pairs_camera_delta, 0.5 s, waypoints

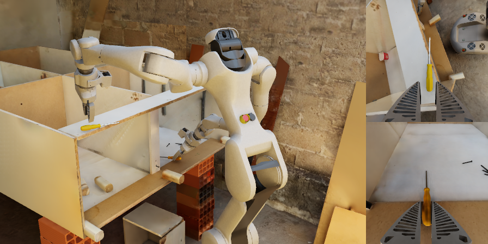R -44 219 2341, -52 57 64, 60 -28 75, 24. L -387 -26 1543, -14 69 71, 51 66 -55, 37. Base. Camera 1057, 0 -94 -34

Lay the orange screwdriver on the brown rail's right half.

R: position x=+39 y=-30 z=-19 rotation rx=+5.0 ry=+13.5 rz=+7.0 grip=-24 | L: position x=+0 y=+0 z=+0 rotation rx=+0.0 ry=+0.0 rz=+0.1 grip=+1 | base forward=+0 left=+0 turn_left=+0.0
